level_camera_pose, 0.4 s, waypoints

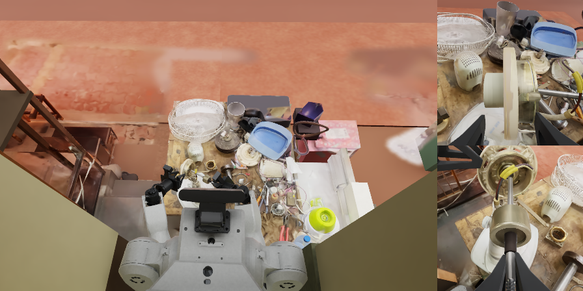R -50 1258 531, -68 53 50, 58 -3 82, 8. L -228 1265 585, 50 43 75, 86 -21 -46, 46. Camera 1623, -2 86 52, 100 2 0
R488815383432553550558497582008 L443816396550543575586479454046

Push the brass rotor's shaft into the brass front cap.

R487815384432553550558497581000 L444817397550543575587479455000
